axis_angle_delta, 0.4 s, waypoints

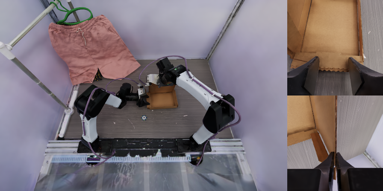R 367 -159 185, 47 7 -88, 88 5 47, 1. L 307 -33 47, 10 -96 -27, -99 -10 0, 51. Camera -116 -7 855, 49 1 -87, -1 -100 -1

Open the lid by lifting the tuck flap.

right position: 0.2 -0.9 -0.8; rotation: -0.41 0.90 0.13 8.6; gripper: 0.0
left rotation: -0.56 -0.83 0.00 0.1; gripper: 5.0
